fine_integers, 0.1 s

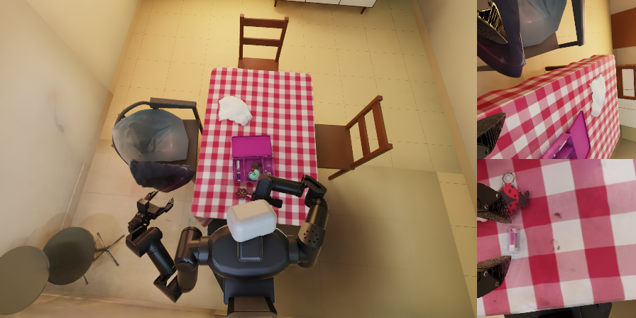R 240 -88 25, 0 1 -100, -97 26 0, 46. L 273 442 204, 75 -32 -57, -38 -92 1, 92. Camera 74 45 1368, 33 -1 -94, -1 -100 1
23953,-8846,2464,-19053,24904,30,4585,27334,44164,20408,25829,-5037,13391,9240

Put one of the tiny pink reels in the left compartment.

23879,-9031,1328,-19098,24850,-9,4534,27334,44164,20408,25829,-5037,13391,9240
